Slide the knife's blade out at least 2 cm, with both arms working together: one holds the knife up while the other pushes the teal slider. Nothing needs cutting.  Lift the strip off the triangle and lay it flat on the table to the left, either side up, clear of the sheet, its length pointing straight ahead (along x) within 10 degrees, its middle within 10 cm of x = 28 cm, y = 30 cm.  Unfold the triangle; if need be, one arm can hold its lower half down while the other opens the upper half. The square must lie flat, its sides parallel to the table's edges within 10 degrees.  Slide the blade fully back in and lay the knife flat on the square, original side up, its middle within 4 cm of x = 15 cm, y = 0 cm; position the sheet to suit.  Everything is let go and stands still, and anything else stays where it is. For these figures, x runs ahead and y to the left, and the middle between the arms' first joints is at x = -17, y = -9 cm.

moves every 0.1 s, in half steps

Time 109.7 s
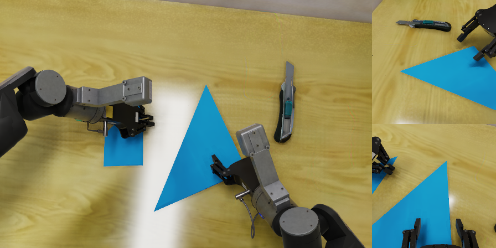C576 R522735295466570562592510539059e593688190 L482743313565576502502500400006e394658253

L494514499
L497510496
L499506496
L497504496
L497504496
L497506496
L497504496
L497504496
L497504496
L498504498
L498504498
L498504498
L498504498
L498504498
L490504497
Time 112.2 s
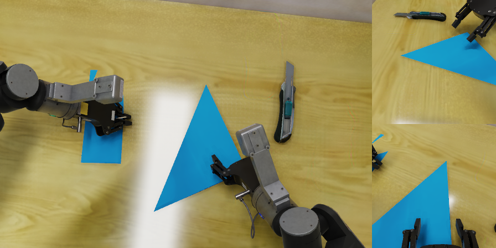C576 R522735295466570562592510539059e593688190 L470744314565576498497500400006e392656252

L479504507
L479504507500500502500
L479502507
L477502507500502502500
L475504507
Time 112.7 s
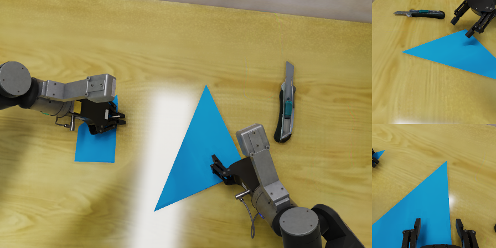C576 R522735295466570562592510539059e593688190 L467744315565576497495500400006e392655252

L481504507
L486502504
L488502504
L488504504
L490504503
L490502503
L490502503
L490504503
L490504503
L490502503
L490504503
L490504503
L490502503
L490502503
L478502505500500502500
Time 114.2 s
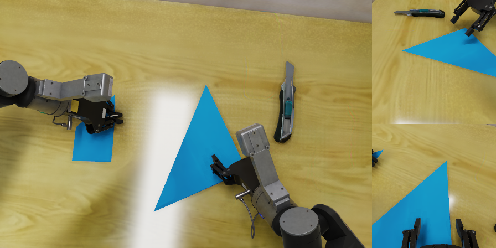C576 R522735295466570562592510539059e593688190 L465744315565576497495500400006e391655252

L467502508500502502500
L459502511501504504500
L459502511
L461502511500504502500
L461502511
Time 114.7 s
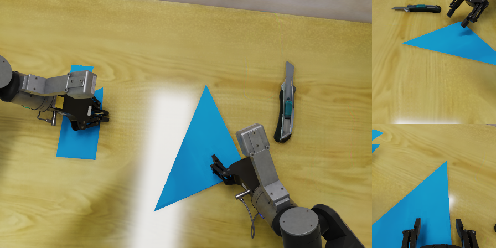C576 R522735295466570562592510539059e593688190 L457744316565576494491500400006e392655252

L463502513500504502500
L467502510
L465502513500504502500
L465502511
L465502513502504502500
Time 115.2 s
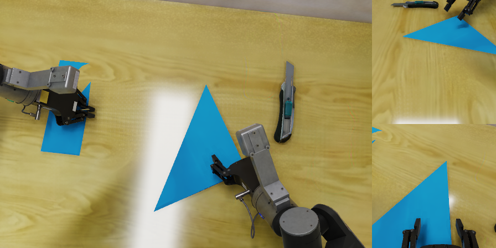C576 R522735295466570562592510539059e593688190 L450744318565576491487500401006e393655254

L469502510
L477502509
L490494503
L500486502
L504480501e493480505
